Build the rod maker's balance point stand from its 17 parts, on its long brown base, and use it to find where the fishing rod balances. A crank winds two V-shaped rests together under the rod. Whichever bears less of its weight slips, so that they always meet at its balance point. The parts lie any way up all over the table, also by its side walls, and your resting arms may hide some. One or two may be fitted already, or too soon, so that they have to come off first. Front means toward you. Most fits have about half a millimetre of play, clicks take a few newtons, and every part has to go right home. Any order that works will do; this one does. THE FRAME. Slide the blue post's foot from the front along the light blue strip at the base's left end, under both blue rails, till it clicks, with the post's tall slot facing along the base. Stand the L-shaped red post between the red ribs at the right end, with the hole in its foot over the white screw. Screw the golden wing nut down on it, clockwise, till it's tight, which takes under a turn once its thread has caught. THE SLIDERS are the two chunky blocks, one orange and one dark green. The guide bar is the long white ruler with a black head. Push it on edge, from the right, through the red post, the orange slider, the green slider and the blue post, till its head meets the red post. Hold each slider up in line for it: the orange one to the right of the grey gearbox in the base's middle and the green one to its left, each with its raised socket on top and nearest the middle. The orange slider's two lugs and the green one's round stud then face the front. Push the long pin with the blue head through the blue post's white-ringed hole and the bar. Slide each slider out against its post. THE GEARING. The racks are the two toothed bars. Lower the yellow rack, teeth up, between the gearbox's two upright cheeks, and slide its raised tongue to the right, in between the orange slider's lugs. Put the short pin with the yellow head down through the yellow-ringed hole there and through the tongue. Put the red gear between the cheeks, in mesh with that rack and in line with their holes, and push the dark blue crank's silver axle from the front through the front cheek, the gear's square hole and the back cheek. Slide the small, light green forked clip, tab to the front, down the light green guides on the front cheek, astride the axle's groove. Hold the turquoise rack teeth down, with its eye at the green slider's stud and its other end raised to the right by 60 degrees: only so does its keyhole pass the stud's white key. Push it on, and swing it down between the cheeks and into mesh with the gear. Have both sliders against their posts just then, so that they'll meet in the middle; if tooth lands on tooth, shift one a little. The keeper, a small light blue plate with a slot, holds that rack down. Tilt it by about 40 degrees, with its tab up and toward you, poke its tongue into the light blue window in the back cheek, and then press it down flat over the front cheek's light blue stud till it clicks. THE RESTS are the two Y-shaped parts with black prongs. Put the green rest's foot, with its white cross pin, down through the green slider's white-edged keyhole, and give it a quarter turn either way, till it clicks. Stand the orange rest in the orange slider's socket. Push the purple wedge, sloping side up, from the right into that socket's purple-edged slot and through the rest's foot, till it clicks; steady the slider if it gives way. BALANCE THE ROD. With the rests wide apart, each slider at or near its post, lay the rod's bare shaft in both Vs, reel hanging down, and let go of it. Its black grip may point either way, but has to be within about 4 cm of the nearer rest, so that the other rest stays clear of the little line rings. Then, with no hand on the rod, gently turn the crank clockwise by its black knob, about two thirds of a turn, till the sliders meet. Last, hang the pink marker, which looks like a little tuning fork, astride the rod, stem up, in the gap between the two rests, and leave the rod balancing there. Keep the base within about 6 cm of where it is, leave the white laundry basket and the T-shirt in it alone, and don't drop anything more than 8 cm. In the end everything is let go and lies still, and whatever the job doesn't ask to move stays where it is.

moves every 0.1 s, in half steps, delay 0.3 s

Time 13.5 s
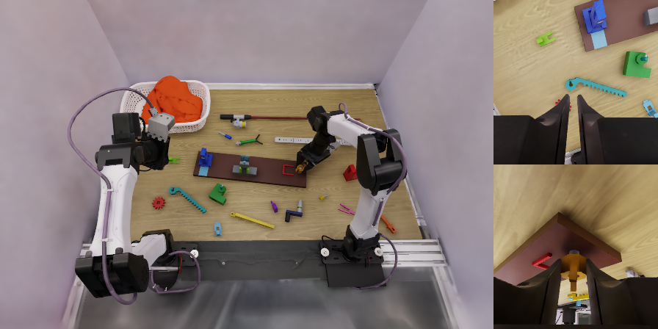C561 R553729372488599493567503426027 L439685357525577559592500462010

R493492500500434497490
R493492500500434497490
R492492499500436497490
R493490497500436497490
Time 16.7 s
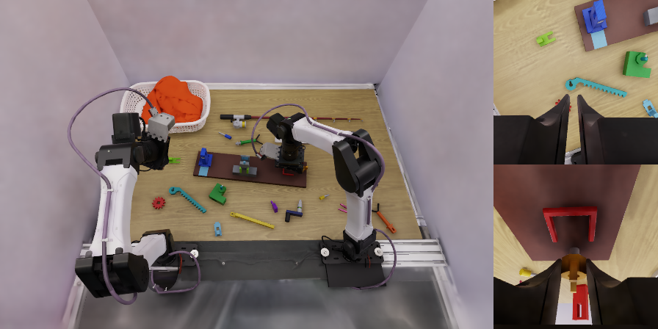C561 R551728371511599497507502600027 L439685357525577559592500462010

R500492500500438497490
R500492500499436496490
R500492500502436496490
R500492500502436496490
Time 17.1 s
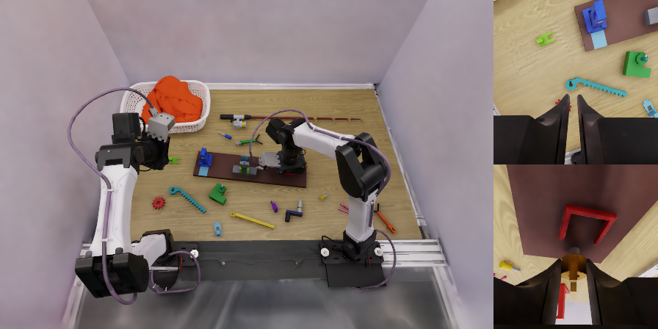C561 R551728370511599501482501598027 L439685357525577559592500462010

R501492502502436496490
R501492502502438496490
R500492503504438495490
R501492504504444495490
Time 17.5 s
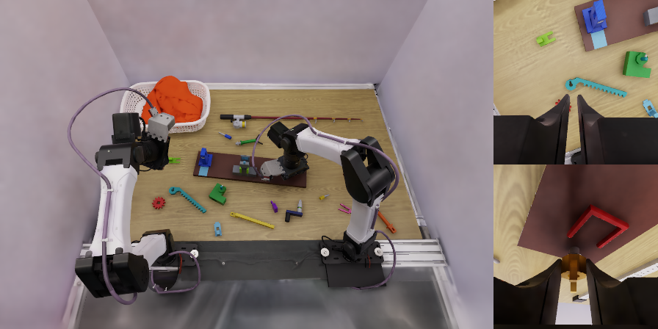C561 R552728370509599505451500587027 L439685357525577559592500462010

R501492504504448495490
R499492506502464496490
R499492506502478496490
R499492506502488496490
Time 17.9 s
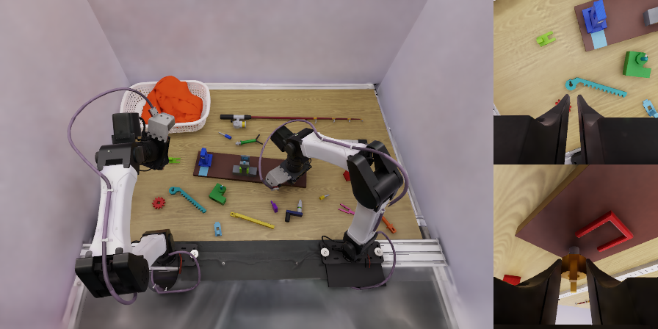C561 R552728370508599508430500571027 L439685357525577559592500462010

R499492506503494498490
R499492506
R499492506
R499492506
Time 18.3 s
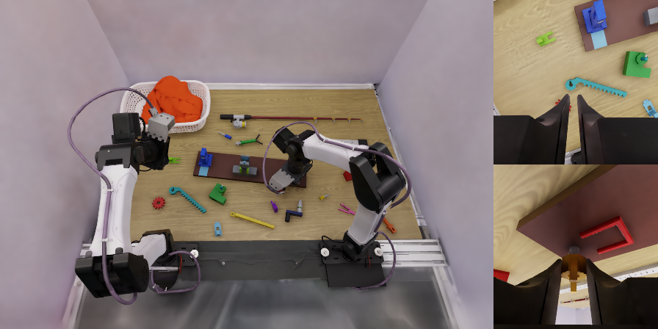C561 R552728370508599508424501564027 L439685357525577559592500462010

R499492506
R499492506
R499494506
R499494506
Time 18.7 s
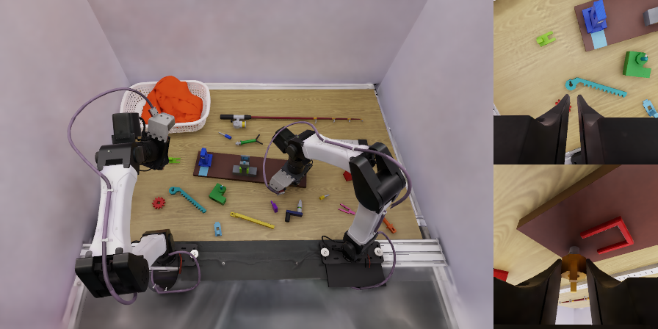C561 R552728370509599508423502564027 L439685357525577559592500462010

R498494504
R498494504
R498494504
R500494503
R500496503
R499492506503494500490
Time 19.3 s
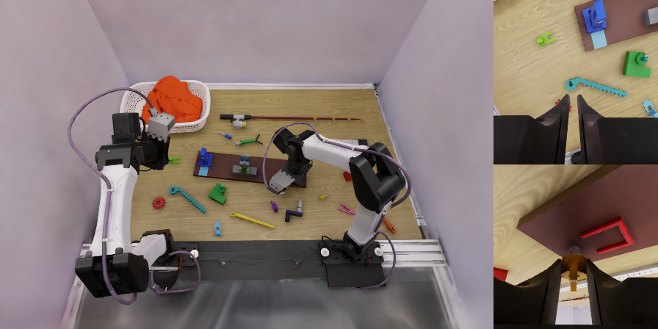C561 R552728370509599508423502563027 L439685357525577559592500462010

R500492507503486500490
R502492506502474499490
R503494505502464499490
R501500502500462500490
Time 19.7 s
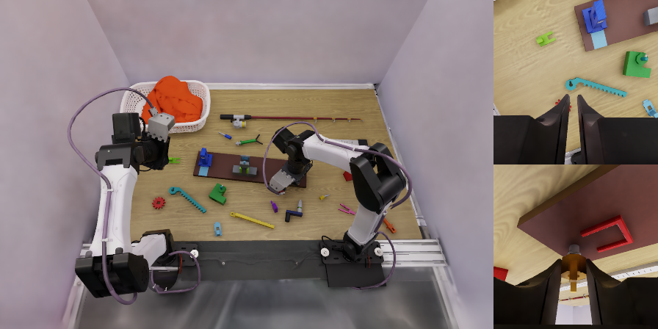C561 R552727370509599509422501562027 L439685357525577559592500462010

R500506503498464501490
R495508503498474501490
R495510506500484503490
R496510505498492504490
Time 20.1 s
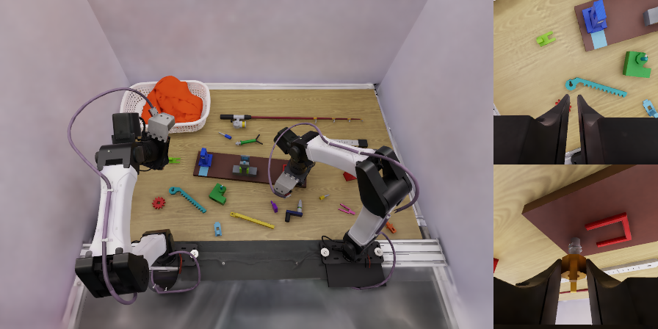C561 R552725370509599512412502548027 L439685357525577559592500462010

R498510504
R498508504
R498508504
R498508504
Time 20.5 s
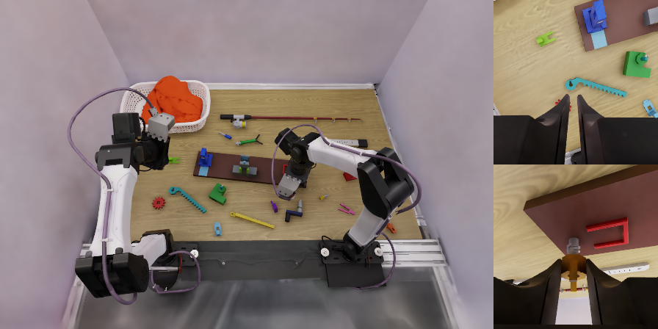C561 R552725370509599513409503542027 L439685357525577559592500462010

R497508500
R496508498
R497506500
R497506500
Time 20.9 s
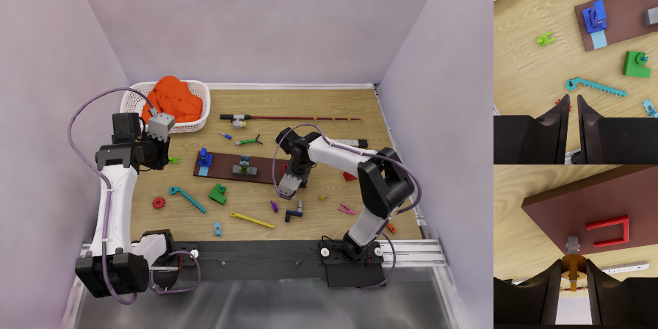C561 R552725371508599513409502542027 L439685357525577559592500462010

R497506500
R497506500
R498504501
hold
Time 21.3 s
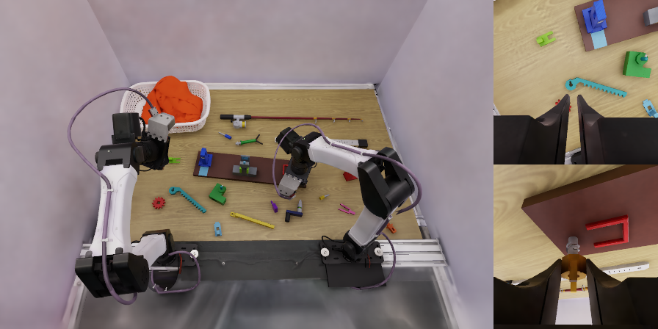C561 R552725370507599512410501543027 L439685357525577559592500462010

hold
R498488501
R500476500
R505454507500510500490
R510434510500518500490
R522432517498534501490
R535444514496548501490
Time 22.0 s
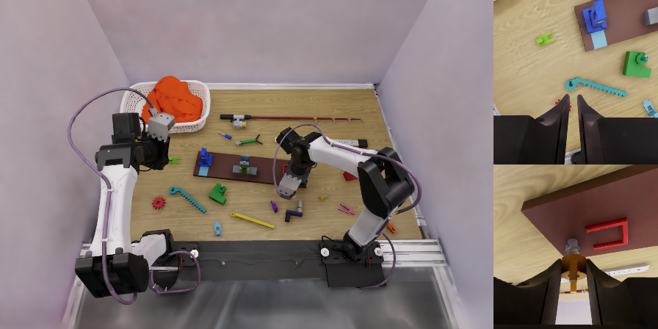C561 R552725371507599512409501542027 L439685357525577559592500462010

R546466506493556500490
R548482502492560499490
R547492501490562497490
R542492504492562499490
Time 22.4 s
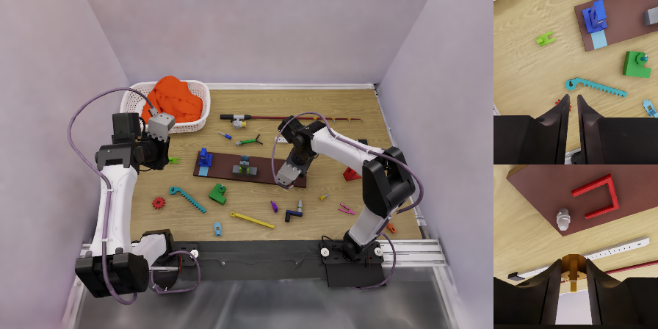C561 R553717376506599514416497554027 L439685357525577559592500462010

R542494507493564500490
R543496506496564501490
R542498504496564501490
R540502504496564501490
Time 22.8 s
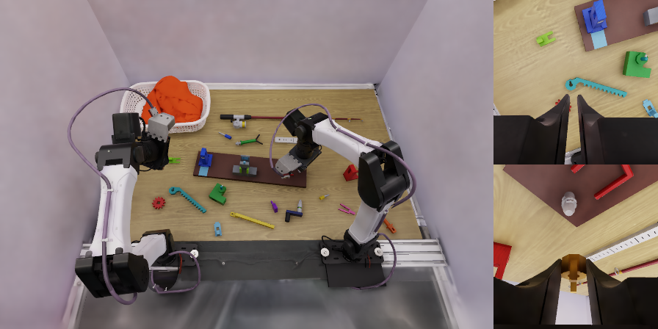C561 R560717379509599509436499577027 L439685357525577559592500462010

R538504505496562501490
R537508503496564501490
R537514503496564501490
R536518502497564500490
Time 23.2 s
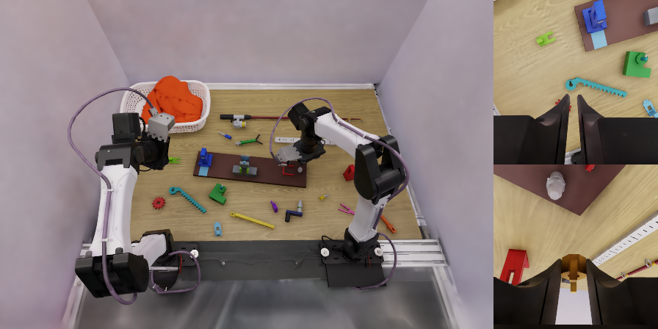C561 R566719381511599506457499590027 L439685357525577559592500462010

R530524501497556500490
R524524500499548498490
R516520501500540500490
R509514506503532500490
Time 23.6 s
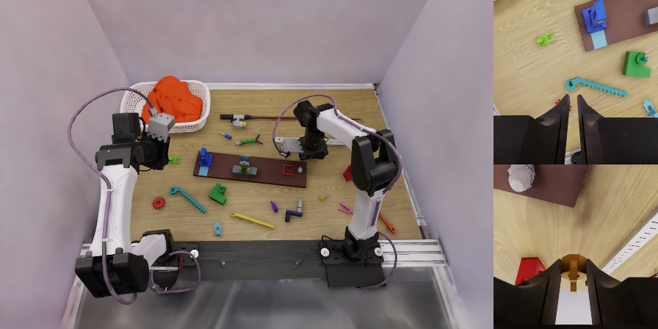C561 R572725382512599500487502599027 L439685357525577559592500462010

R505504507503524500490
R502504506503518500490
R501504504503514500490
R499506506503512500490
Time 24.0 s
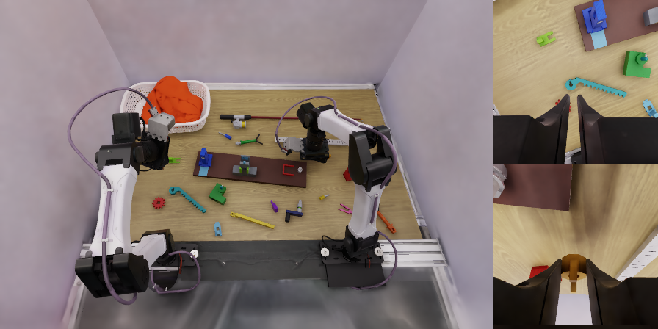C561 R575729382513599497501503600027 L439685357525577559592500462010

R501508502501510502490
R502512499500510500490
R502510496500510500490
R503506493499508498490
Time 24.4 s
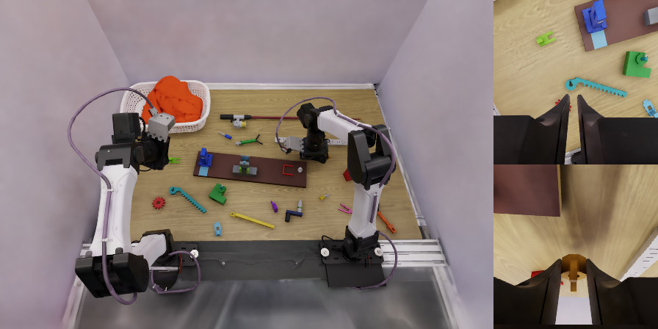C561 R575730383513599497504502600027 L439685357525577559592500462010

R503504490497508500490
R503500490497506500490
R502500489496506498490
R504500488496506498490
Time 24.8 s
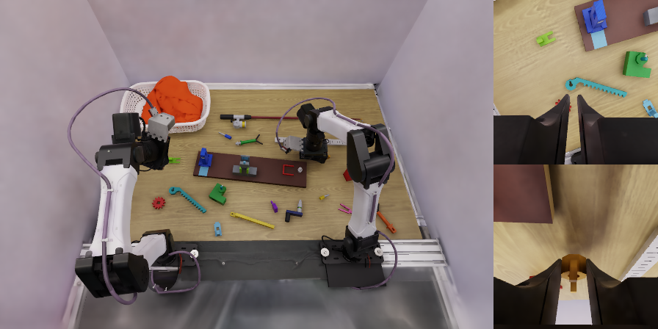C561 R575732384512599498505501600027 L439685357525577559592500462010

R504500488496506498490
R503500490
R501500492
R503500493
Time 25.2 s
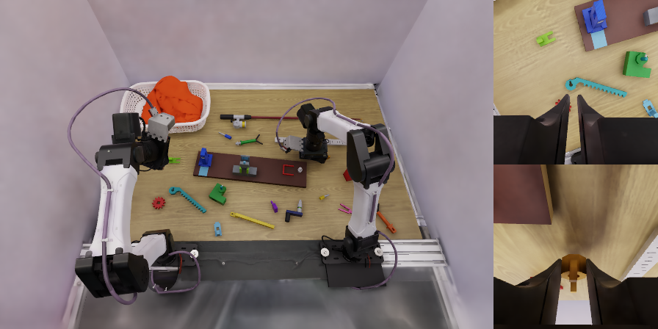C561 R575732384512599498507501600027 L439685357525577559592500462010

R501498494
R502498496
hold
hold
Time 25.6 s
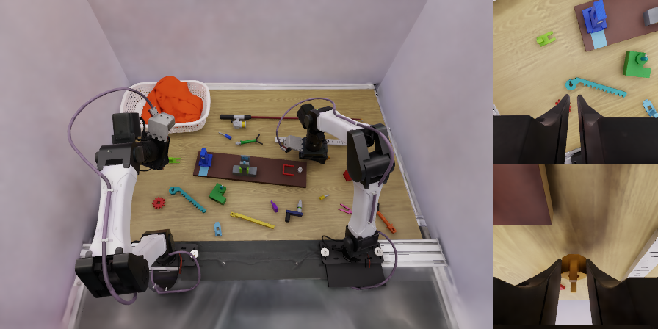C561 R575732383512599498509501600027 L439685357525577559592500462010

hold
hold
hold
R500506503
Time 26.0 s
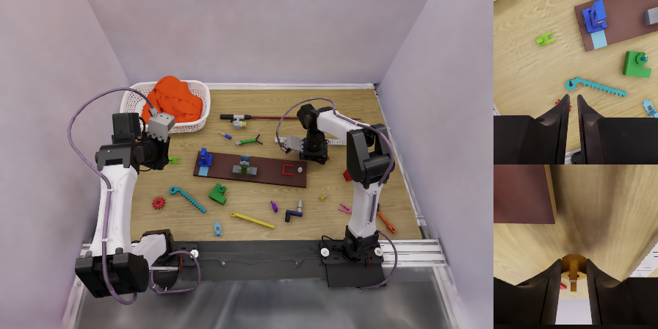C561 R575732383513599497509502600027 L439685357525577559592500462010

R501512502
R501516502
R501516502
R501516504
R499516508
R498514511
R498510511
R498506511
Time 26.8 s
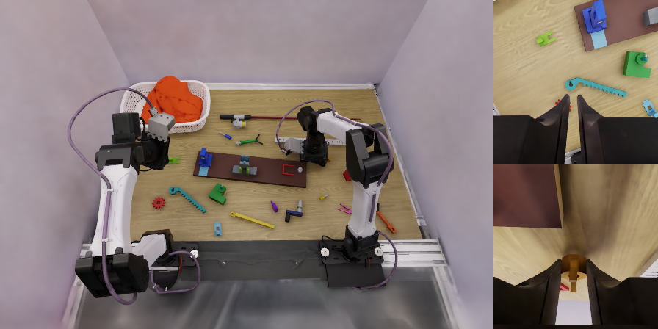C561 R576734381513599495509504600027 L439685357525577559592500462010

R499504508
R499504508
R499504508
R499502508
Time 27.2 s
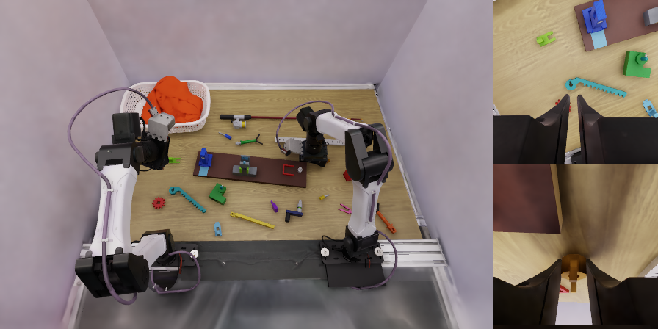C561 R576735381513599495509504600027 L439685357525577559592500462010

R499502508
R499502508
R499502508
R499502508
R499502508
R499502508
R499502508
R499502506
R499502506
R500502503
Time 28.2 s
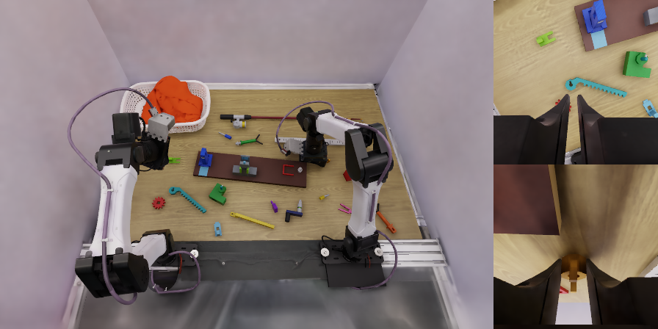C561 R576735382513599495509504600027 L439685357525577559592500462010

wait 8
R500500503501500502518
R500500503501500502518
R500500503501500502517
hold
R499500491
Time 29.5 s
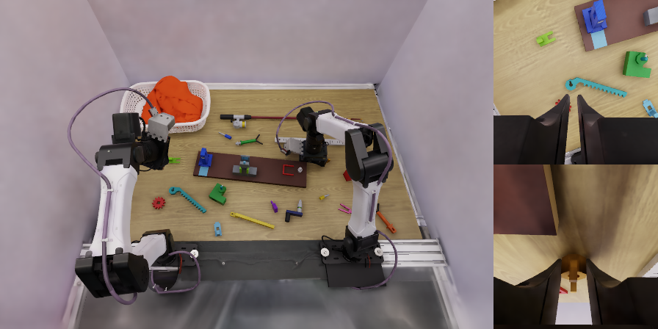C561 R576735383513599497509502600041 L439685357525577559592500462010

R499500491
R499500491
R491486491
R486474490
R477458492
R468440496
R463422499
R457414499
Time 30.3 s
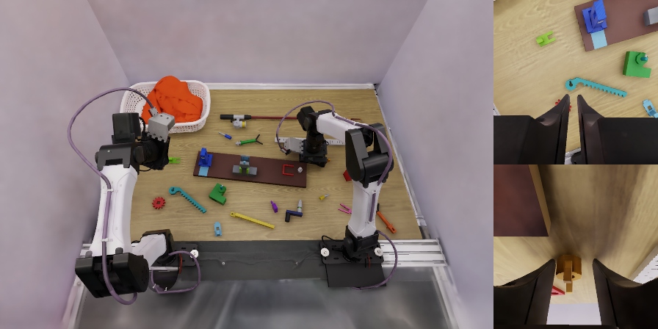C561 R575735383512599498509501600043 L439685357525577559592500462010

R463402497499514498500
R475392496501526502500
R495400493503540505500
R511416487502548506500
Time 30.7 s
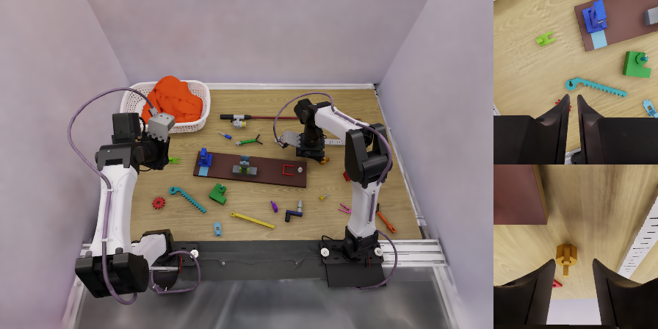C561 R570726387510600500509499600043 L439685357525577559592500462010

R526436484503554508500
R535442490507560510500
R538452495511560512500
R536452502515560514500
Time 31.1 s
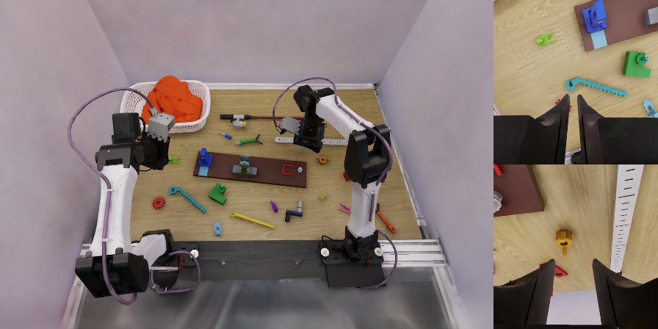C561 R568716389505600501526497596043 L439685357525577559592500462010

R532458504518558514500
R532468504519558516500
R535486504519558516500
R536496506519558516500
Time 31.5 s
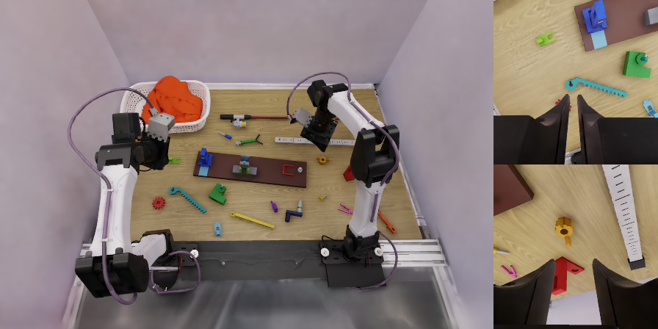C561 R575713389500600503552497585043 L439685357525577559592500462010

R537506508520558515500
R537512508522558517500
R540518501524558517500
R540522498524556517500
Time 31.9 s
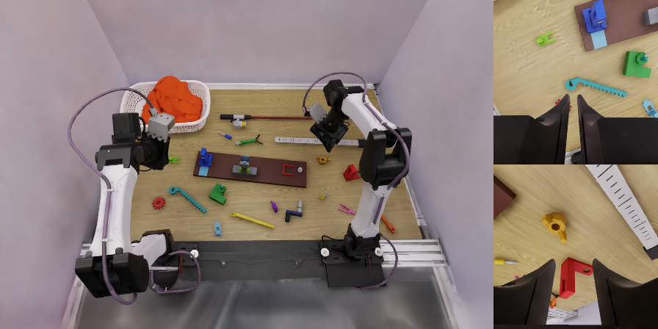C561 R582716388495600508573498568043 L439685357525577559592500462010

R526506506523542511500
R518500504523532508500
R511498502521522505500
R512500489518520504500
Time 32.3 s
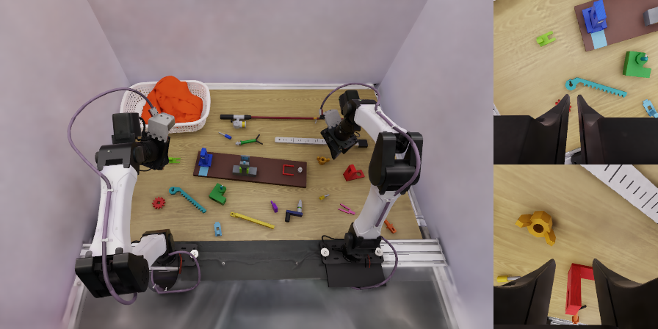C561 R590724383492599514589501546043 L439685357525577559592500462010

R516496491515518504500
R516492498515516504500
R509486506514512502500
R503484505513508501500
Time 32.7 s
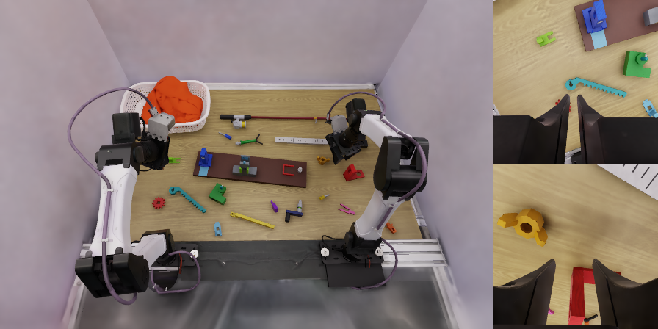C561 R592728380491598519592502539043 L439685357525577559592500462010

R502482503512506499500
R503484498510506500500
R504484495509506499500
R507484495509506499500
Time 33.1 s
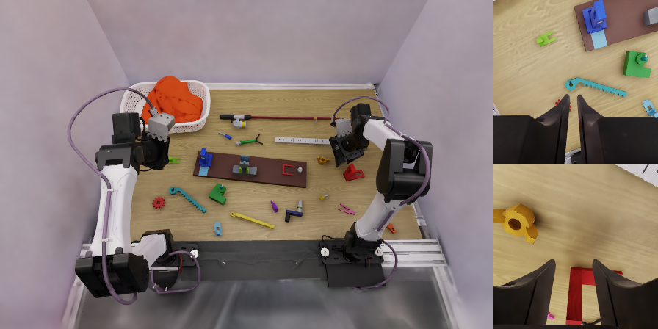C561 R593729379490597521593502536043 L439685357525577559592500462010

R505484497509506499500
R504482502509506499500
R503480508509504499500
R500478510509504499500
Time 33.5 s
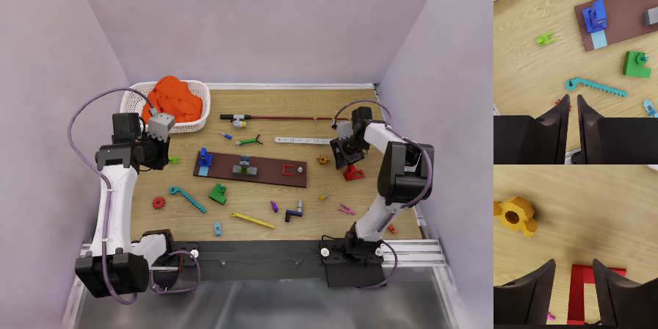C561 R594730376490597522594502535043 L439685357525577559592500462010

R500480510506504498500
R501480509506504498500
R501480509506504498500
R500480507506504498500
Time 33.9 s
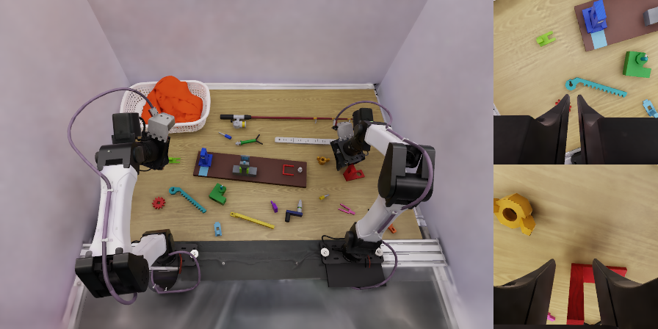C561 R594730376490597523594502534043 L439685357525577559592500462010

R500484507504504499500
R501490504
R502498503
hold
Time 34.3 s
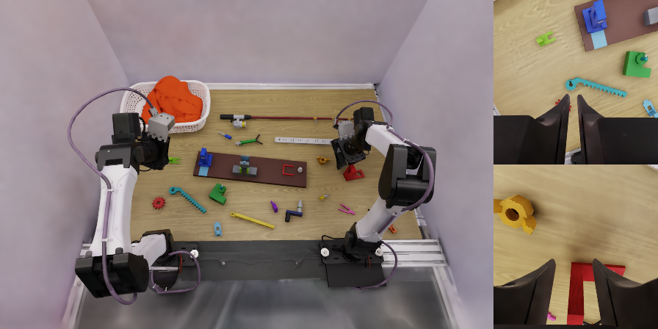C561 R594728377490596525594501533043 L439685357525577559592500462010

hold
hold
hold
hold
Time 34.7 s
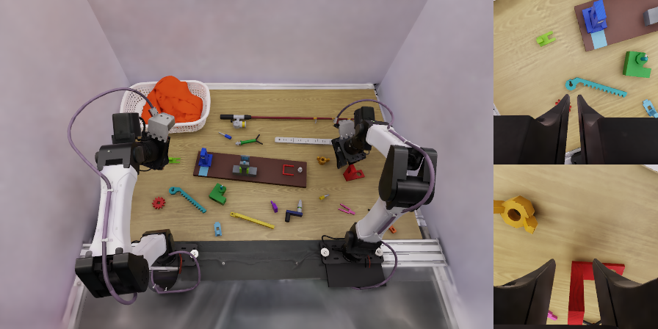C561 R594728377490596526595501532043 L439685357525577559592500462010

R500504497
R499504496
R499504496
R500504497
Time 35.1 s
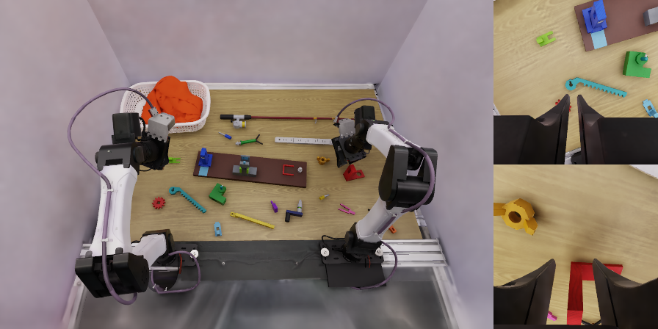C561 R594727377490596526595501532043 L439685357525577559592500462010

R500504497
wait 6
R506504491500504497488
R510506480500508497488
R515510470499512498491
R517512461499512498500
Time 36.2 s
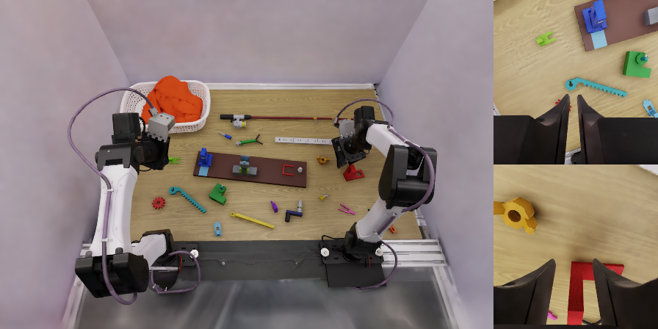C561 R594728377490596525595501532042 L439685357525577559592500462010

R517506468503512498500
R514500478508508497500
R511498485509506499500
R510500486509504499500
